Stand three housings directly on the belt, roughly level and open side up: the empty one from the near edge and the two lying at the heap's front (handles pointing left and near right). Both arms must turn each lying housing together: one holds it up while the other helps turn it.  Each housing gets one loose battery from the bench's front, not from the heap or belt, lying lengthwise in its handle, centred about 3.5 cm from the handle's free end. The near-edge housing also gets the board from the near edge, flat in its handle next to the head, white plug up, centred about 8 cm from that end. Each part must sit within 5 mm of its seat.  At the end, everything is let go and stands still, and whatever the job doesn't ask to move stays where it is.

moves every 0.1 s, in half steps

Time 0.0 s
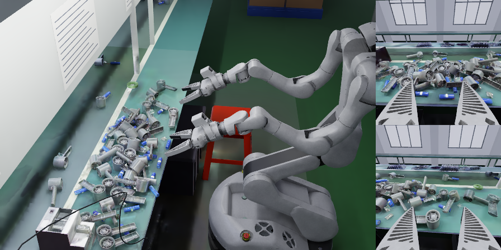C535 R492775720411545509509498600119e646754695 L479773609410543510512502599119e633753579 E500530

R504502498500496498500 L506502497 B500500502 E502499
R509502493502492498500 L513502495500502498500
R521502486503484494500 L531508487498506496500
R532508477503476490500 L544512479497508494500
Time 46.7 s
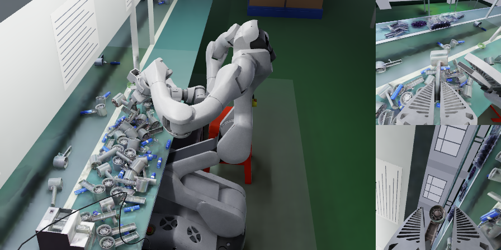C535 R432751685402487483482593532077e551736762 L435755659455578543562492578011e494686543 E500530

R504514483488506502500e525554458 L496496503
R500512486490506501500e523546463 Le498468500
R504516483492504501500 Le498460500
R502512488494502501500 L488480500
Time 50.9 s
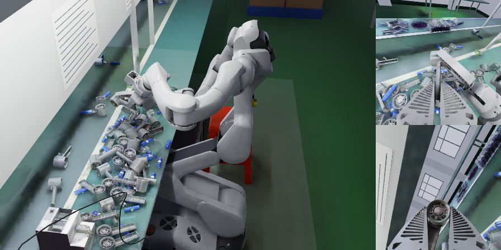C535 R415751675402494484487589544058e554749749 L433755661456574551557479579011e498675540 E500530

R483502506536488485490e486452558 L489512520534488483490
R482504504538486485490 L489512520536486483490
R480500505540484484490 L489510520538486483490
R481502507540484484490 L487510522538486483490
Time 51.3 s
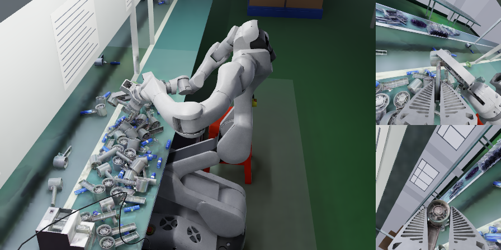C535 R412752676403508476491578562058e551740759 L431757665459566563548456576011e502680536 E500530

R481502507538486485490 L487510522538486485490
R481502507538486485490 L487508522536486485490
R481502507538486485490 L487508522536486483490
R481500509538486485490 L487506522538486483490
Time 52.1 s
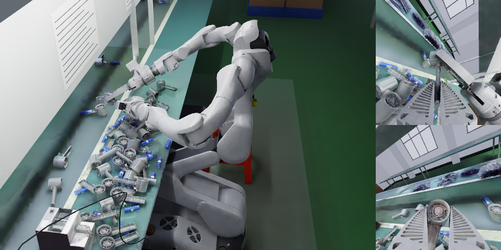C535 R405754680414543473491538592057e535722767 L426758675457536583522415548011e503691536 E500530

R481502507536486485490 L483504522536486483490
R481500507534488485490 L485502520534488485490
R485500506529490488490 L486502518529490488490
R488498504525492491490 L488502514523492489490
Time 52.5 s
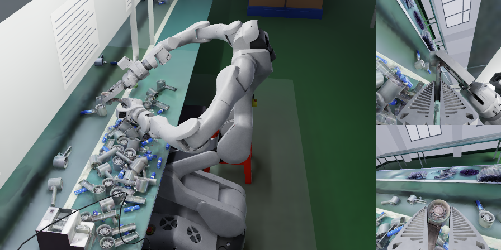C535 R401755682422558479485516598057e522715763 L423758679453519586509404526011e500700540 E500530

R494500501513494494490 L495504509513494492490
R494500499512494496490 L495504507511494494490
R494502501513494494490 L493504507515494492490
R492502503517494492490 L493504509517494490490
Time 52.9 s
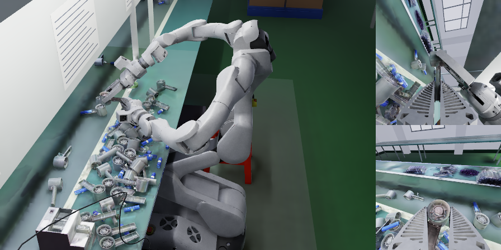C535 R399755682425563482482507598057e517711761 L422757681450513586504402517011e500703541 E500530

R494500501513496494490e472468490 L495504507511496492490
R494498501510498497490e479470495 L495504505509496495490e503524506
R494494501508498497490 L495500505510496497490e503524506
R500500500506498497490 L501506504507498495490
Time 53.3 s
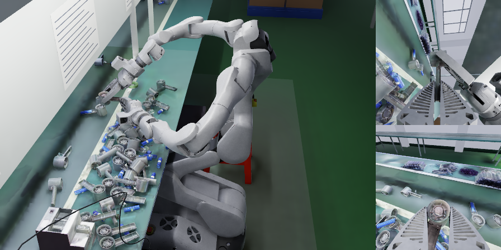C535 R398756683427567485480501598057e513707759 L421757682449508585501401511011e500707543 E500530

L500504502
L500504502
L500504500
L500504500
L500504500
L500504500
L500504500
L500504500500500498520
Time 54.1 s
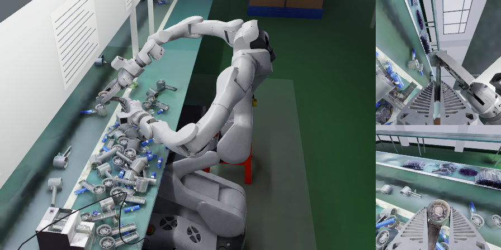C535 R398756683427567485480500598057e512707759 L421757682449508585501400510011e499707543 E500530

L500504500500500498520
L500504500500500498517
L502506502
L504506501
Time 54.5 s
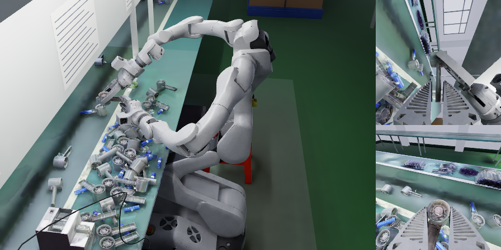C535 R399756682427567485480500598057e512707759 L420757682448508585500400510028e499707543 E500530

L502504502
hold
L503500496
L507498489
L517496474
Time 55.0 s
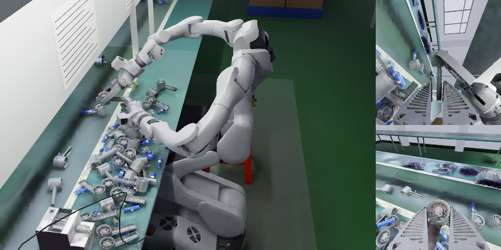C535 R399756682427567485480500598057e512707759 L422757681449509585500401510028e501706542 E500530

L523494463
R494504503e499484504 L528498456499504504500
R489508506e496484503 L534504453495506507500
R469504512498504502490 L537512461490512513500
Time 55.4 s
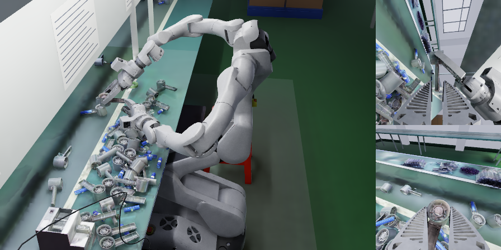C535 R397758683428567485480500598057e512705759 L427757673451509587504401512029e505702537 E500530

R462518515498508502490 L538516469487518520500
R456532516498508502490 L535522475483522522500
R450540517500508500490 L534522479481526525500
R444536520500508500490 L534522481481526527500
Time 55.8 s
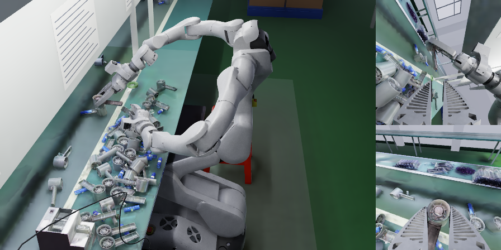C535 R390763687426567489485500599057e510707756 L434761669463512592519404520029e507699535 E500530

R440528518498508500490 L534522481481526527500
R438524522498508500490 L534520483481526527500
R436522523498508500490 L534518483481526527500
R436520523498508502490 L534516481482526529500
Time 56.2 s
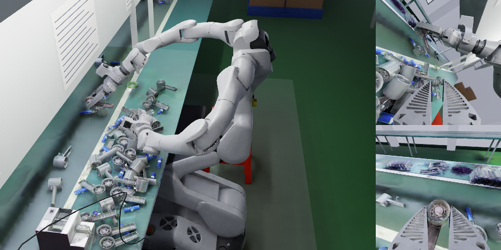C535 R376769692426567492491501600057e505709749 L443767665479520596544414528029e507696534 E500530

R434516523500508502490 L536516481482526529500
R436518521500508502490 L534516481481526527500
R438518518500508502490 L534514481481526527500
R448528515498508500490 L534514481481526527500
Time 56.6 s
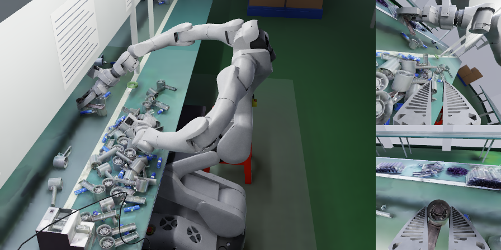C535 R364773697425566497496501600057e500710742 L451771662492530595564428528029e507694534 E500530

R457534512498508500490 L538514483481526527500
R473546506500506502490 L538514485481526527500e511490492
R484556502500506502490 L538514485481526527500e513492492
R492554499498506500490 L548528481481526525500
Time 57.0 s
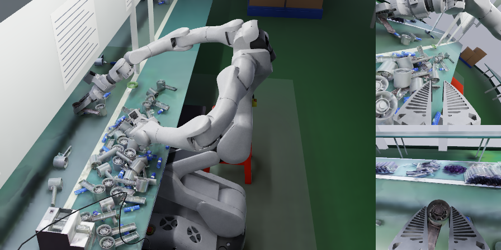C535 R359782699425566500501501600057e498714735 L458775658502542591581446524029e509691533 E500530

R496548499 L546524482481528525500
R496540499500504500490 L542518482481528525500
R496536501e502526473 L538514483481526527500
R497528496500504500490 L538516483481526527500
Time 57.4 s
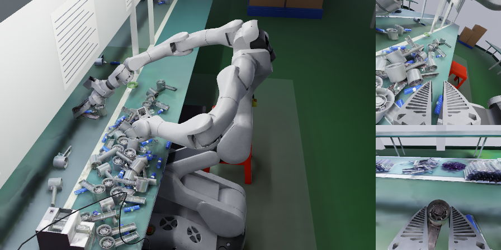C535 R358789700425566502504501600057e498717730 L466780655509555583592464514029e510689532 E500530

R503528496 L538516483481528527500
R502514498 L536516483481528527500
R496502501 L536518483481526527500
L523510491488516516500
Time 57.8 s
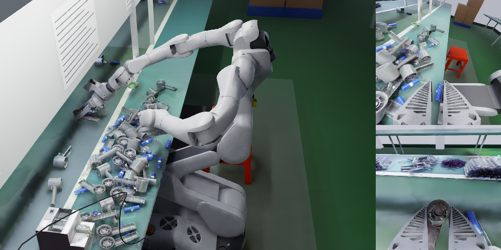C535 R358791699425566503505501600057e499719728 L473784651512567573598482500029e512687531 E500530

L515512494490514513500
L513518492488516518500
L517516494490518515500
L512508496493510509500
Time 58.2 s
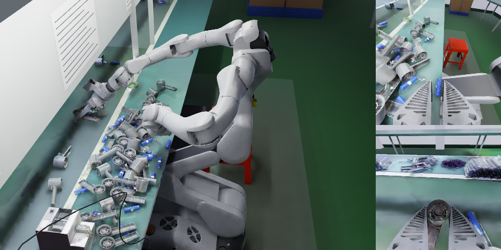C535 R358791699425566503505501600057e498719728 L475787650512573567599491492029e511686531 E500530

L508508499495508507500
L504512497495508509500
L506512497495510509500
L510512499493510507500
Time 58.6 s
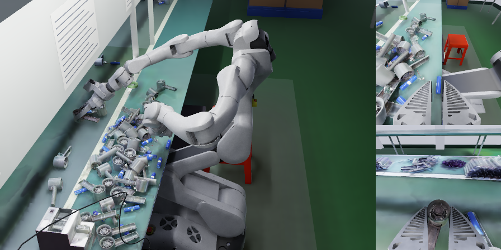C535 R358791699425566503505501600057e499719728 L476789649511576564599496487029e511687532 E500530

L510510499495506505500
L508508499497506504500e502512500
L504512497495508507500e502514500
L516518498496506501500
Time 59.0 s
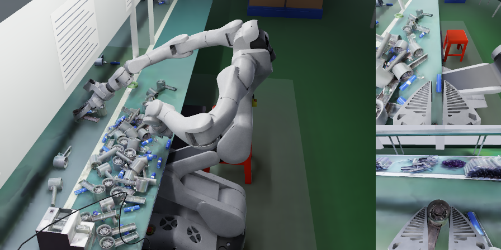C535 R358791699425566503505501600057e498719728 L476790649511578561599499483029e510689532 E500530

L510506501
hold
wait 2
R500504500 L502508502
R500508500 L503514504
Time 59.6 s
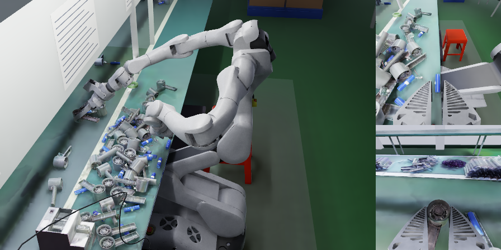C535 R358792699425566503505502600057e499719728 L477792649511579561598499483029e510690532 E500530

R502518500 L504528512
R502526500 L502540518
R504532499 L505544524
R504532499 L505544525
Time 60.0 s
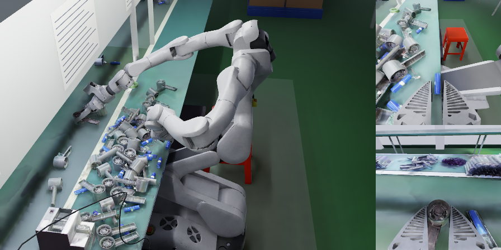C535 R358796699425566502505502600057e499721726 L477799652511579560599499483029e507694534 E500530

R504528499 L505536522
R502522500 L504528518
R502514500 L502518512
R502510500 L501510508
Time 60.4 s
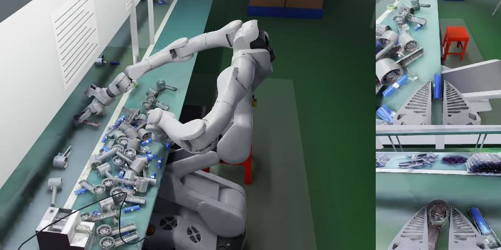C535 R358799699425566502505502600057e499722725 L478804654512579560598499483029e505698536 E500530

R502508502500500500516 L501504504500500502492
R502506502500500500516 L501502504500500502492e506508497
R502504502502500500513 Le506508497
R502502502 L508506499
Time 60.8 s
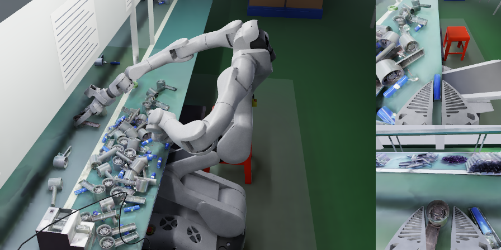C535 R358799699425566502505502600071e499722724 L478805655511579561599500483020e505699536 E500530

R502502502 L504502499
hold
hold
L500500500500500500489
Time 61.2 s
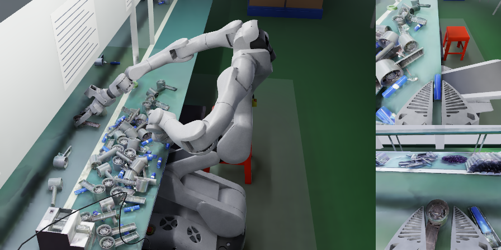C535 R358800699425566503505501600071e499722724 L478804655511579561599500483018e505699536 E500530

L502502500500500500489
L500500500500500500494
L500500500500500500494
L500500500500500500494
R504496499 L500500500500500500504
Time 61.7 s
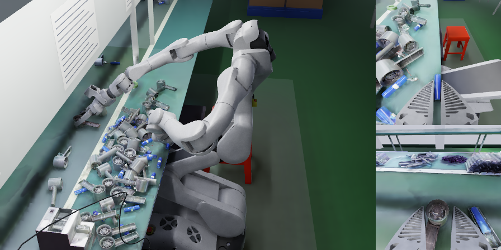C535 R358800699425566503505501600071e499722724 L478805655511579561598500483016e505699536 E500530

R506490499
R512474502 L500494500
R518460502 L500488500
R533444502498498498500 L496472501
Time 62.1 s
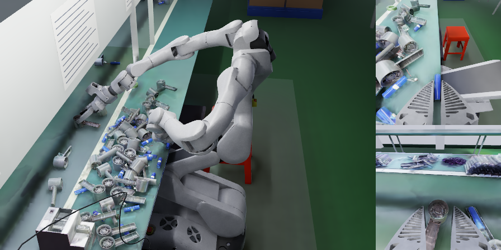C535 R362794698425566503504501600071e501721731 L478803655511579561598500482016e506699536 E500530

R544436500498496498500 L492456501500496500500
R563428502500492498500 L477440507500490500500
R579426501500490498500e539488580 L461430511500486502500
R587422502501488496500e542486575 L438424518500480502500
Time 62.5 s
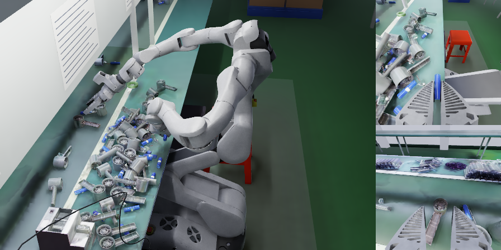C535 R372780697425566499499501600071e505717744 L475793657508579561599499488016e506695535 E500530

R599436501501488494500 L425420524500476502500
R593440500501488496500 L423426529500476502500e476504517
R585440501501488496500 L425434528500476502500e473512522
R575452500501490496460 L441460528500476498500
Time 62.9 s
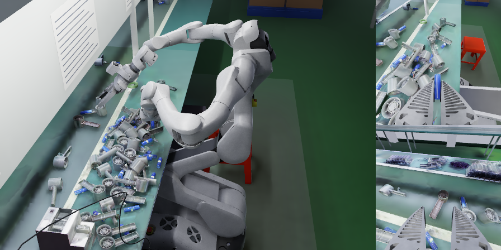C535 R393768696429570492489500599062e514713758 L458777662495579561600500507016e501694539 E500530

R567462501502490498460 L441470526500476498500
R568478499502488498472 L435480527500474500500
R571488501501488496500 L433492527500474500500
R572494498499488496500 L437498529500474500500
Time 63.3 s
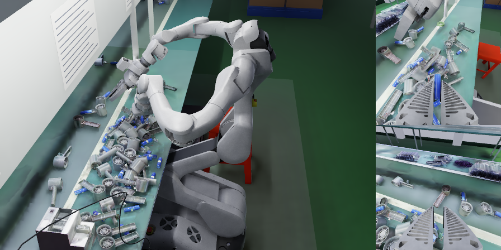C535 R407763695431571488481498598025e521709765 L444774667483579559597501526016e494698545 E500530

R574498496499488496500 L439500528502472500500
R576502496501488494500 L441502530502474498500e467508539
R576502496501486494500 L441506528500474498500e463496541
R574500494499486496500e546476530 L423486530502472502500
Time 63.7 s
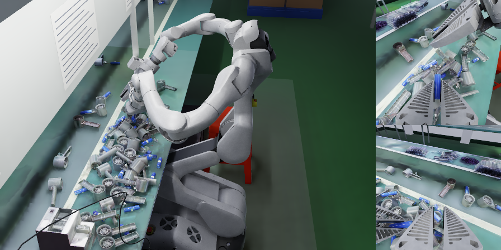C535 R422764694435574482471498596025e529706771 L432776671473579555590500544016e488702553 E500530

R576500496499488496500 L428488534502472502500
R572496496501488496500 L434494531502472500500
R572498496501488496500 L436496531502474500500e468486547
R570506497501486496500 L434494531502474500500e468476547
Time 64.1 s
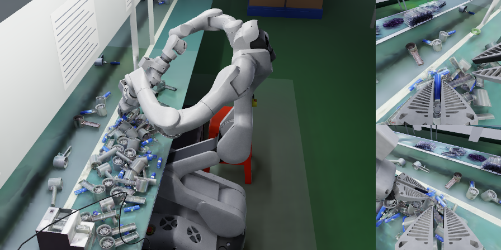C535 R436764692439576477463498593025e538702775 L419776676464580548580500560016e482704563 E500530

R570516497501486494500 L419480529503470504500
R564528499501488496500 L425486530502470502500
R560534498501488496500 L434494533502472500500
R562542496501488494500 L438498531502472500500e476488560
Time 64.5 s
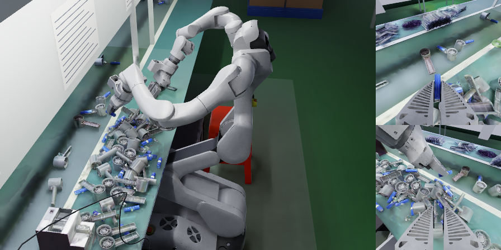C535 R449769691443578472454498589025e547701778 L405776681454579540566500575016e477703573 E500530

R564546497501486494500 L441504530502472500500e480488559
R566548497501486494500 L447512523502472502500
R566548497501488494500 L459526522502474502500
R562544496501488494500 L476538513500478500500
